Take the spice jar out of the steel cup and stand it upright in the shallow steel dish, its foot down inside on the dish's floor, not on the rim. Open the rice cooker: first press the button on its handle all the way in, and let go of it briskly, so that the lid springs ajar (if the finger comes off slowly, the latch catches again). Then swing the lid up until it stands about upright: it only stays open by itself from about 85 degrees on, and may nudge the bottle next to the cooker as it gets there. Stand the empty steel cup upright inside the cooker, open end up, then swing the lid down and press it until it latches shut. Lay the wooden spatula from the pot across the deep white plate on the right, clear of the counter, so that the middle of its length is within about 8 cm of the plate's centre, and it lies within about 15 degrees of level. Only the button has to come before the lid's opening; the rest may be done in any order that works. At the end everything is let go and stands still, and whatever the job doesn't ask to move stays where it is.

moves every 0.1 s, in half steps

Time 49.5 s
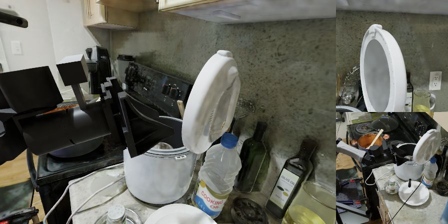C522 R505535318589478539540500409074

hold
R523496507
R545490517
R574488527
R591508531500500508500
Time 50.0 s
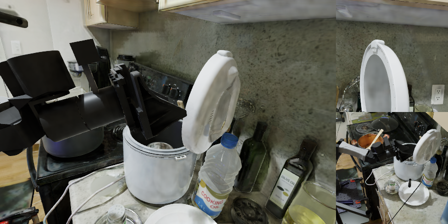C522 R511525322586471541542497409074

R597528533496504516500
R596542530494506519500
R555548527483512521500
R516548526473514518500
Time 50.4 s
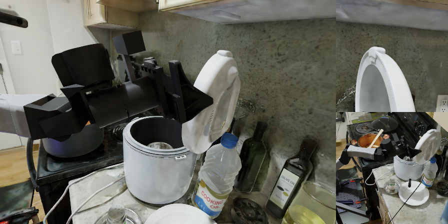C522 R522523329586471541541494409074

R484548523463518516500
R466530525457518509500
R447516533452516503500
R438504539449512499500
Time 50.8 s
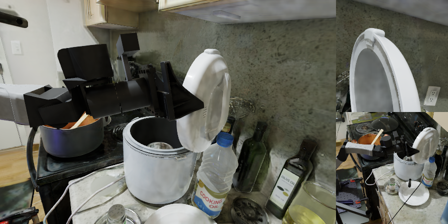C522 R518527332591481538534478408074

R436502539446512496500
R436502537444512493500
R436508530443514491500
R435516522441518490500
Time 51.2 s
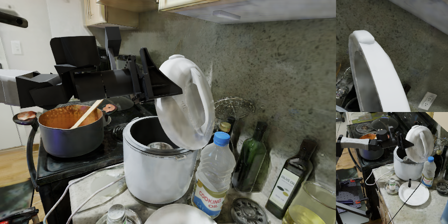C522 R508526343590487541532455417074

R439524517439518490500
R441522515437520488500
R442518511438520484500
R442514511439520480500
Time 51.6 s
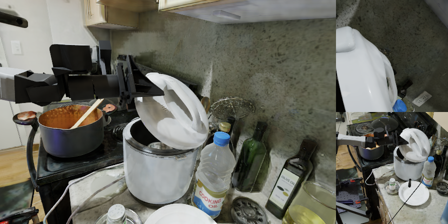C522 R499535351591497542529432432074

R442512511439520478500
R444502510441518472500
R446490510442516466500
R447482516445514463500
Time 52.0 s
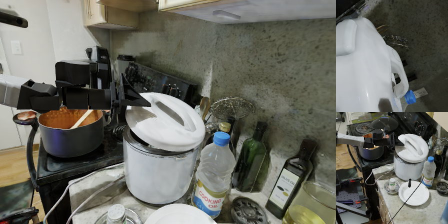C522 R491548357592508538526413457074

R449472517451510462500
R453464516460508462500
R451456509465506463500
R448452504470506462500
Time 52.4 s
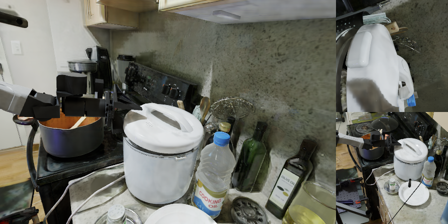C522 R484553363593509536517404478074

R421450480478506470500
R401460459486508480500
R417460458502510499460
R446450469517512514460
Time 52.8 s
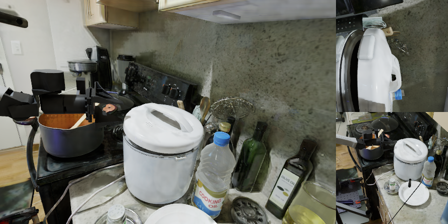C522 R472547360593503536510402483049

R482464488528514531460
R500492498530514546462
R508512502532512557483
R511534507532512565500
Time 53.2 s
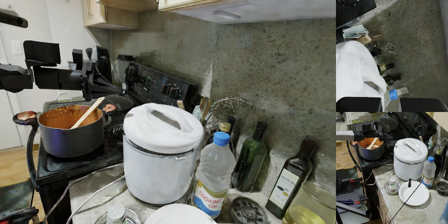C522 R472533361594505533519409462000

R524566514529510570500
R531586517527510572500
R542622516515506561500
R549646509504506546500
